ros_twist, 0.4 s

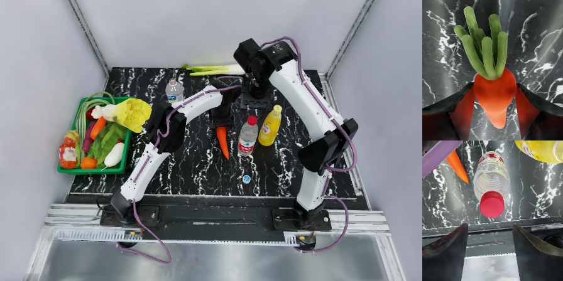R 287 -121 268, 29 -4 -96, -11 -99 1, 49. L 371 -21 38, 20 2 -98, 13 -99 0, 42. Camera -198 8 884, 52 1 -85, 2 -100 0

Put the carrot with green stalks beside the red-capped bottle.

right_twist: {linear: {x: 0.000, y: 0.000, z: 0.000}, angular: {x: 0.00, y: 0.00, z: 0.00}}
right_gripper: {position: 0.050}
left_twist: {linear: {x: 0.000, y: -0.001, z: 0.000}, angular: {x: 0.00, y: 0.00, z: 0.00}}
left_gripper: {position: 0.000}
